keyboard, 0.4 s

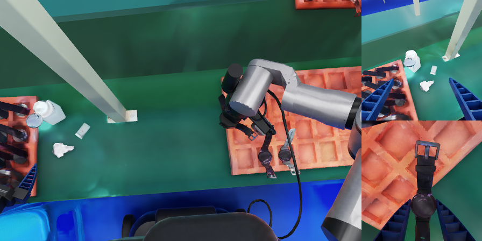R 157 965 184, -1 100 -9, -63 -8 -77, 44. L -426 801 37, 24 56 79, 95 2 -30, 102. Camera 1040, 0 98 18, 100 0 0

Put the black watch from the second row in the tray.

R> d14 r1 s40 k5 e17 l3 x44
